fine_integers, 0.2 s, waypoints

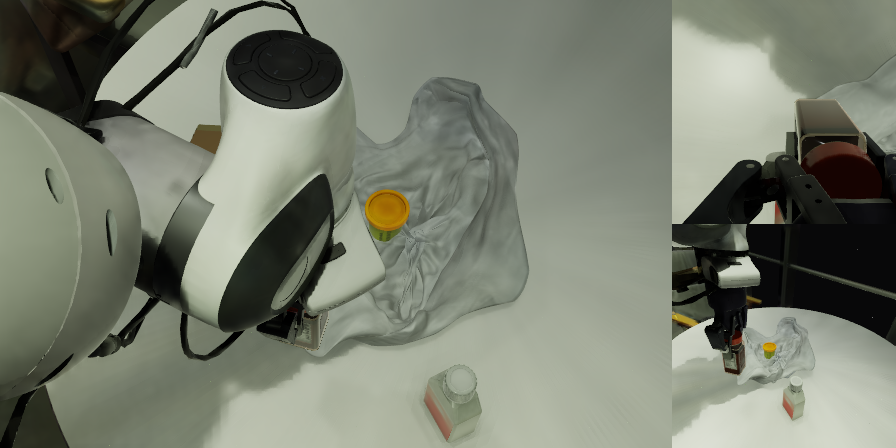R 486 55 163, 0 2 -100, 97 25 1, 43. Camera 217 -146 907, 42 25 -87, 51 -86 0
48632,5483,16275,-19142,-24821,-258,4263

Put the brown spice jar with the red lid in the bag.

51631,4196,17478,-20197,-23955,140,285
